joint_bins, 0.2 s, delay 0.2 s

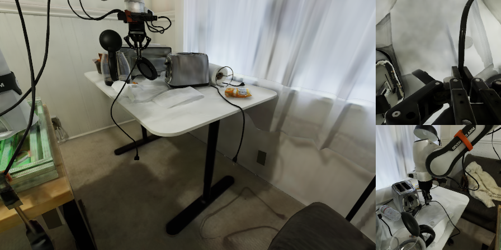R joints 13 11 9 -123 -4 135 -31, 517 208 180, -2 -2 -100, -84 55 1, 5. Camera 115 -647 283, 57 67 -48, 77 -64 2

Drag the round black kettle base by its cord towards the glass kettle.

128 128 128 127 127 129 129 1
